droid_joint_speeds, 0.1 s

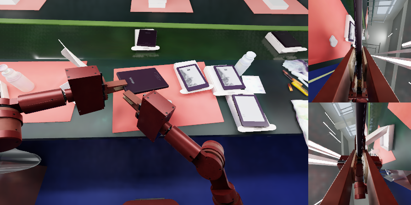R joints 148 -104 -111 -92 42 33 62, 621 60 216, 70 71 0, -19 18 -97, 8. L joints 1 65 -32 -104 -56 33 -95, 668 84 211, 43 -87 -26, 20 -19 96, 8. Base. Head 0 60. Camera 402 -2 560, 50 -4 -87, -3 -100 3

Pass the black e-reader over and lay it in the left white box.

[0.09, 0.08, -0.07, -0.02, -0.03, 0.04, 0.20, 1.00, 0.05, 0.04, -0.07, 0.01, 0.00, 0.05, 0.05, 1.00, 0.000, 0.000, 0.00, 0.00, 0.00]
